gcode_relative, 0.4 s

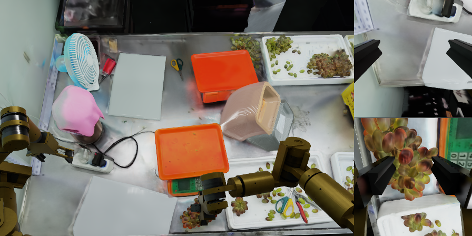R 217 -69 82, 15 4 -99, 99 6 15, 54. L 344 490 234, -1 1 -100, -1 -100 -1, 91. Camera -6 48 1335, 45 0 -89, 4 -100 2

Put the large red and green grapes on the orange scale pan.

T1 G91 G1 X0.0 Y0.4 Z-1.6
